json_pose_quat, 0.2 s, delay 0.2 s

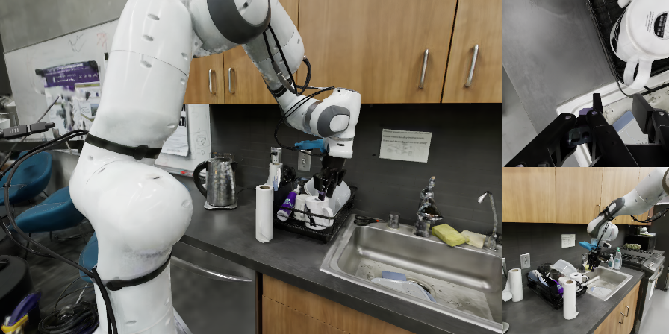R 624 40 209, 4 18 -98, 99 -13 2, 37. Camera -100 -397 516, 65 72 -25, 74 -67 -1
{"arm": {"position": [0.624, 0.040, 0.209], "rotation": [0.055, -0.748, -0.657, -0.078], "gripper": 0.037}}

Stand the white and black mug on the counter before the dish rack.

{"arm": {"position": [0.655, 0.049, 0.200], "rotation": [0.047, -0.785, -0.614, -0.066], "gripper": 0.036}}
